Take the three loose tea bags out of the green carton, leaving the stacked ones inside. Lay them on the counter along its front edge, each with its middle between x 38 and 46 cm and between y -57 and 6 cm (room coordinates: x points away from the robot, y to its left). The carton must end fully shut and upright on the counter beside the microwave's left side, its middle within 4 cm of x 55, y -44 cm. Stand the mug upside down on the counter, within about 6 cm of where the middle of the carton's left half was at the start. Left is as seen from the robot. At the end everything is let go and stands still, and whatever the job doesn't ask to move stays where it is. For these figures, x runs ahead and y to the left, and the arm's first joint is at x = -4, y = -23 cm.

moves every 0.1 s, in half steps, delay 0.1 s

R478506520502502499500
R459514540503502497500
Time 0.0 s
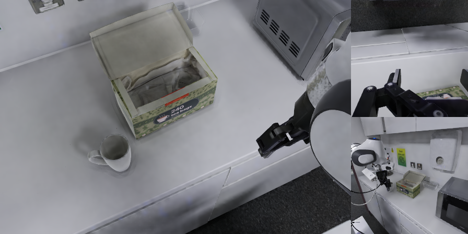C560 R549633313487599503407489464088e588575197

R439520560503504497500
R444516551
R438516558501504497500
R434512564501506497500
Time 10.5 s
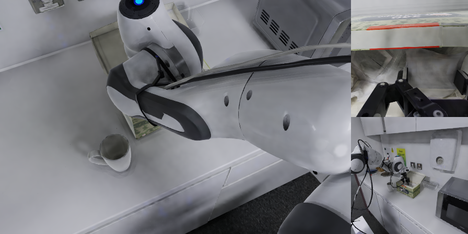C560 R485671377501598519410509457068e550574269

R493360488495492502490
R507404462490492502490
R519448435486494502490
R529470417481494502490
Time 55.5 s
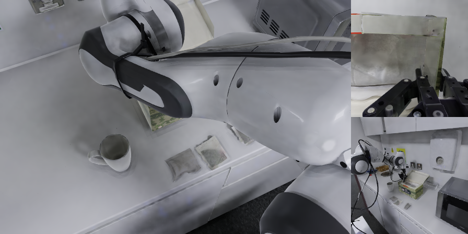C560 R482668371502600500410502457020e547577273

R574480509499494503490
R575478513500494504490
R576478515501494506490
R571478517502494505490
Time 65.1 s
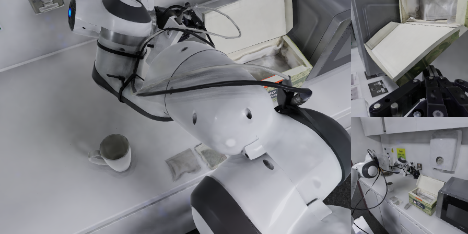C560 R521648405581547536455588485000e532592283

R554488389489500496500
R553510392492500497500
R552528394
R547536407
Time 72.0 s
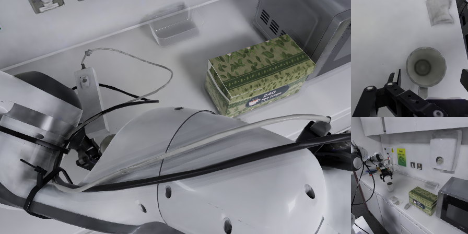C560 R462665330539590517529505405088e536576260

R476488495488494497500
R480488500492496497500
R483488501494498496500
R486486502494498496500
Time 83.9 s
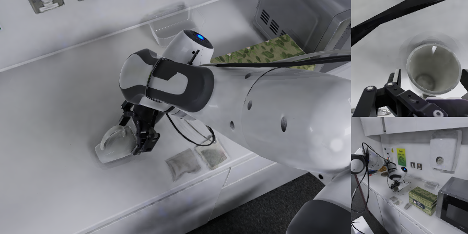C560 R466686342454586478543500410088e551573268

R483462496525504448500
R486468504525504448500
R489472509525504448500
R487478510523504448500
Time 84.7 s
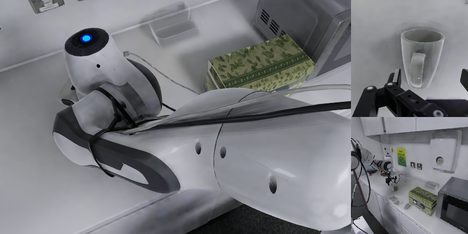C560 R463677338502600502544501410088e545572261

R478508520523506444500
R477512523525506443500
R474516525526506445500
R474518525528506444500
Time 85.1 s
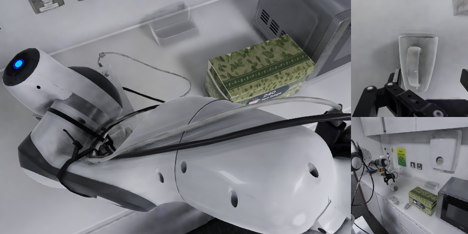C560 R462676336528595513544499410088e537576262

R472518525529506446500
R471518524531506445500
R469518524531506445500
R474516525524506459500
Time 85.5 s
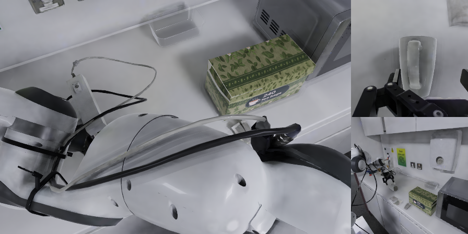C560 R461678336551583523545498411088e525584264

R471516524524506461500
R475512524524506461500
R479506522524506465500
R475510518526506465500
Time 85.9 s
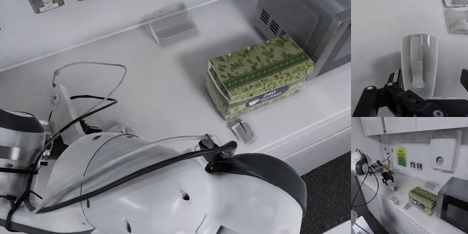C560 R459680336565571529544496410088e515594265

R473510514529506461500
R473510514526504465500
R475510513522504475500
R478508514517504484500
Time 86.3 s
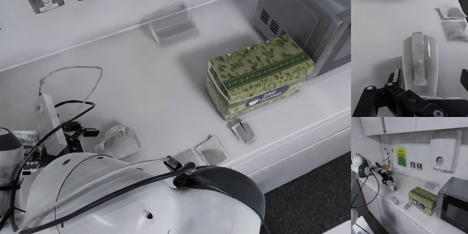C560 R458681336574559533543496410088e508602264

R485500515514504492500
R489494516511504495500
R491492515511504495500
R491494510511502495500
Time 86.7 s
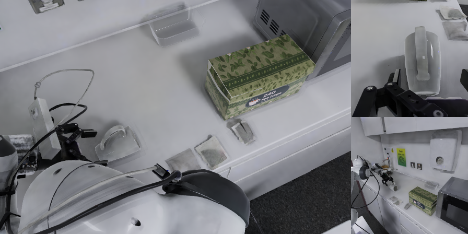C560 R457681337576555534542497409088e505608264

R491498508509502496500
R489502505507500497500
R491500504
R495498502
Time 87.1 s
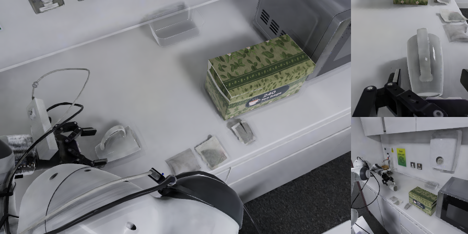C560 R456682338578552536542499409088e503610264

R499496503
R503496501
R504496500
R504498498
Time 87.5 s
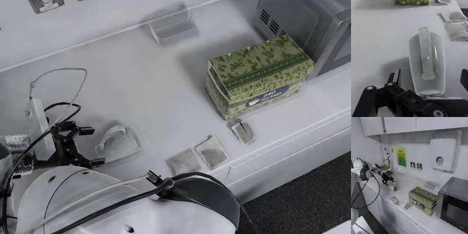C560 R455681338577552536542500409088e503611264

R504500498
R504500498
R504500498
R504500498
R504500498
R516514502
R525526507
R527530508
R526530510
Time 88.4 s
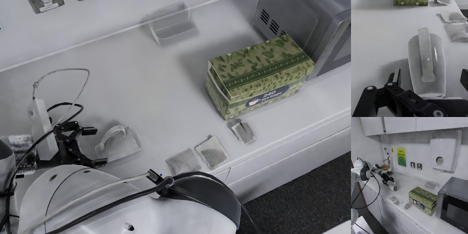C560 R457683339579551535541499409088e503611265

R524526509
R518522507
R513516505
R512514503
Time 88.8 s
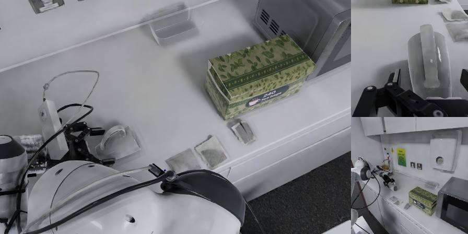C560 R461687340579551535541499409088e504610266

R511512504
R513514505
R514514507
R511512506
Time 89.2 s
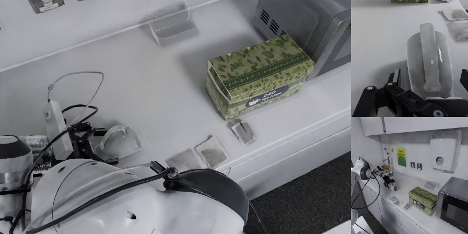C560 R463688341579551535541499409088e505609266

R507508506
R502504504
hold
hold
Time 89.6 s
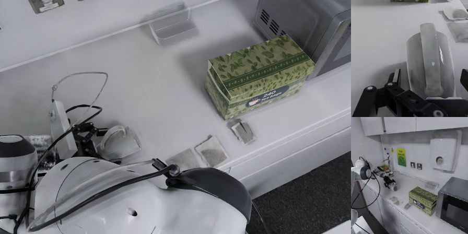C560 R464689341579551534541499409088e506608266

R498504501500498504460
R499502503500498504460
R501502502499500503460
R500500500501500502460
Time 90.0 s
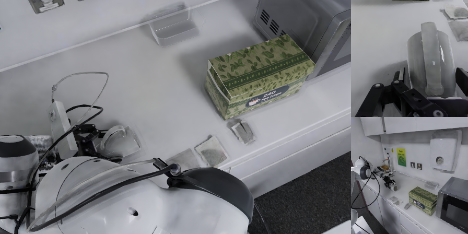C560 R463689341578552535542500409071e506607266

R500502500500500500460
R499502498500500500460
R499502498500500500460
hold
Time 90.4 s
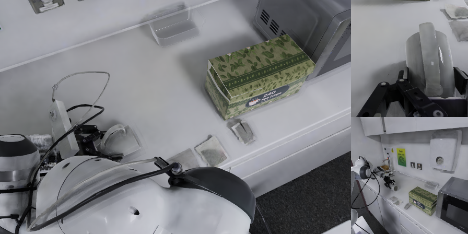C560 R463689341577553536542500409066e507606266

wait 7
R500476500
R501452502
R504444505507510512490
R509438511514520522490
R515440513520530531490
R517448514521534537490
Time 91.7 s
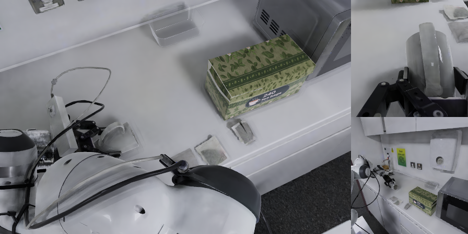C560 R463684343575557534536509407066e509602266

R518456516521534539490
R517460514521534539490
R519460514523534538490
R518460512523534538490
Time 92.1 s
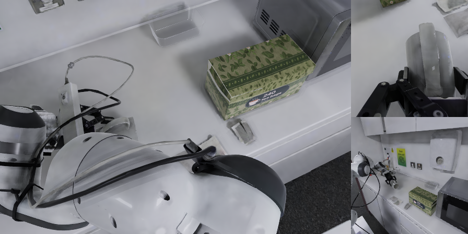C560 R464679345568567529516525405066e514596267

R518460512523534538490
R519462514523534538490
R522464515523534538490
R522466516524534540490
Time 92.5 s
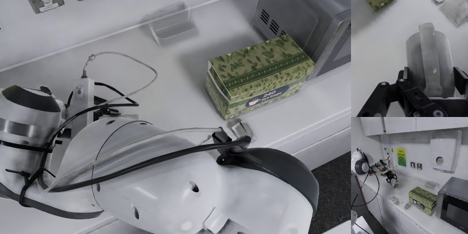C560 R465675348559576528495538408066e521589266

R522468516524534540490
R522470516522534541490
R524472516521534539490
R522474516521532539490
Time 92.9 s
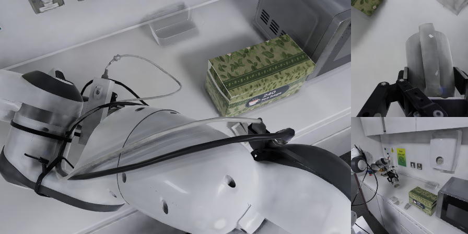C560 R467673351550582529474546415066e527583264

R522478516523532538490
R522480516524534540490
R523482518522534541490
R523482518522534541490
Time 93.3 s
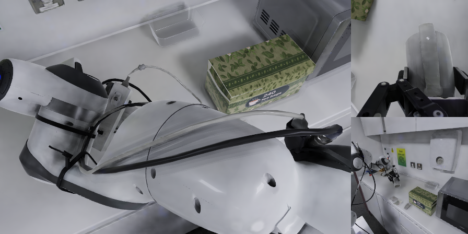C560 R469672354537587533449549429066e534577262

R522482521521532539490
R523482523521532539490
R523484523523532538490
R523484527523532538490
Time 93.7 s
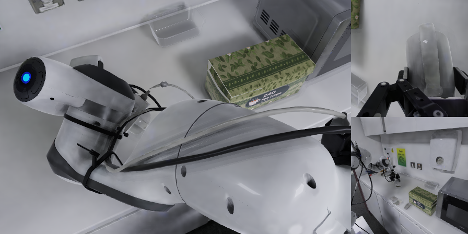C560 R470672356525589537429543444066e540573259

R524484529525532537490
R524484531527532536490
R526484534527532536490
R527486536527532536490
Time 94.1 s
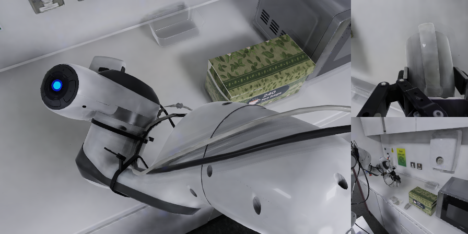C560 R472673359514588545414533462066e545571257

R529490542527532536490
R532494547527532536490
R532500549527532536490
R531504550527532536490
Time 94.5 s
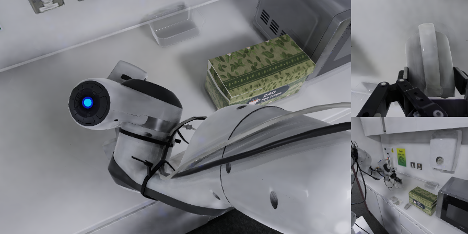C560 R475675363506584554404519481066e548570256

R530506548527532536490
R526508550527532536490
R519512544519522524490
R511516539513514514490
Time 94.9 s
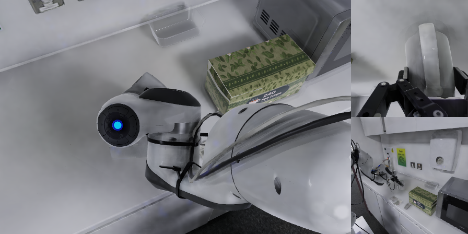C560 R479679366500578563400502498066e549570257

R503516536508506503490
R498506536506502499490
R496502537507500497490
R497500538507500497490
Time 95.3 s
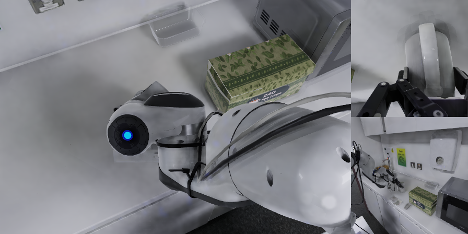C560 R480683366500578563400499501066e548570259

R498500540507500497490
R498502540507500497490
R498502540507500497490
R498500540507500497490
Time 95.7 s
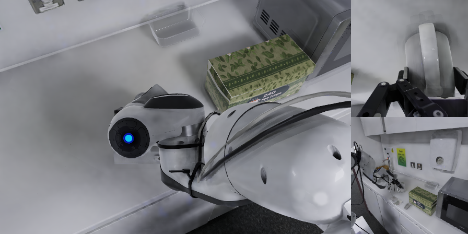C560 R480685366499578563400498501066e547571259

R498500540507500495490
R498500540507498495490
R497500538507498495490
R497500538507498495490
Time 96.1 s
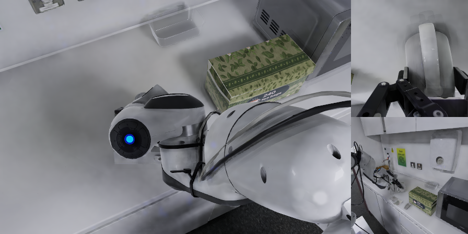C560 R480685366499577563400498501066e547571260

R497500538507500495490
R498500536505500496490
R497500528
R497500519
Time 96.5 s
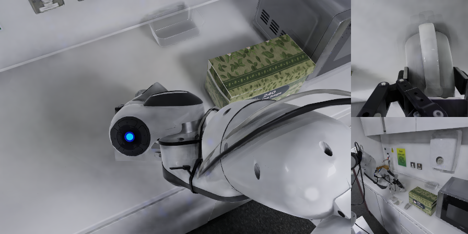C560 R480685369499576565400499501066e546572261

R497500512
R499500507
R500500504
hold
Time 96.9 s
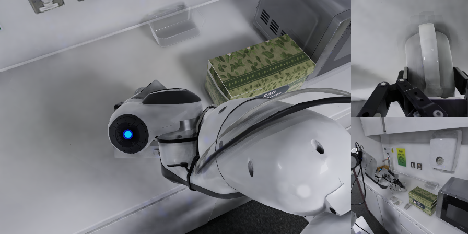C560 R480685371500576565400499501066e545572261

hold
hold
hold
R503500501501500497523
R503500501501500497523
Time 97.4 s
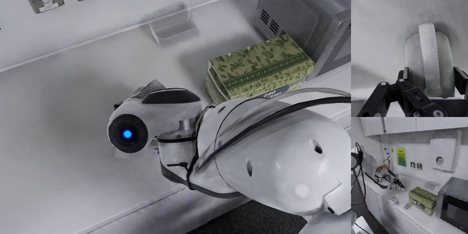C560 R479685371500576565400499501066e544572261

R503500501501500497523
R503498501501500497516
R500494500502500499507
R500490500
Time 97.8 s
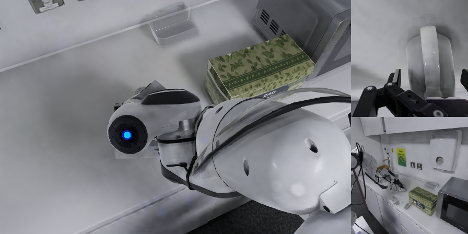C560 R480686371501576565400500500088e544573262

R500492500
R502494499
R503496497
R503496497
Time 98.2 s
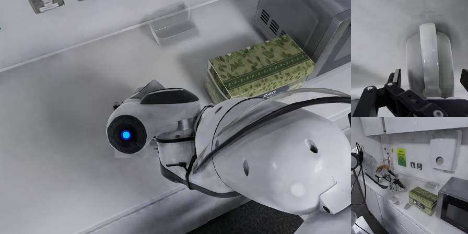C560 R480685372501575566400501500088e544572261

R503496497
R502496495
R501470473
R502442449
R503410431
R507390416
R511370416
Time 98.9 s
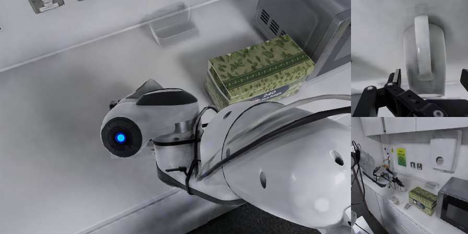C560 R478675367501574568400500501088e550569256

R516358421494500501500
R516400441493498499500
R516444456493498499500
R513490470493498499500
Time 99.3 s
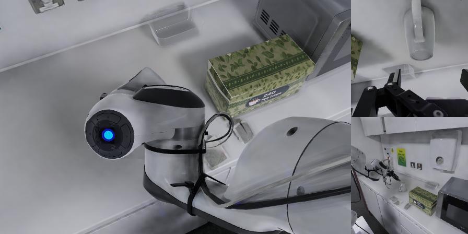C560 R479656360501573568400500501088e560565247

R507512482493498499500
R503518486493498499500
R500514489493498499500
R499508492
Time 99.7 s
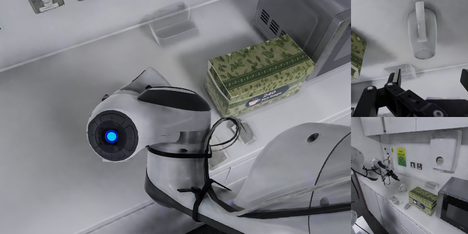C560 R480657358501575566400500501088e563564246

R498504496
hold
hold
hold
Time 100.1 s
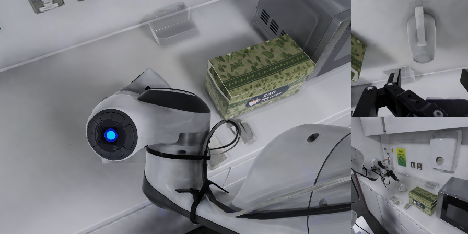C560 R480658357501576565400501500088e563564246

hold
hold
hold
hold
